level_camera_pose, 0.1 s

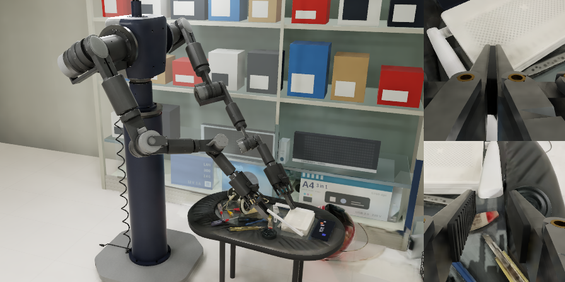R 218 870 1541, 65 69 -31, -43 0 -90, 28. L 343 898 1652, 40 67 -63, -84 0 -54, 0. Camera 947, 0 34 94, 100 0 0
R554717635565569469457500410028 L586724663540567437416500446000

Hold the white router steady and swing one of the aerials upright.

R553720636565570469457500410027 L586725663539569439416500446000
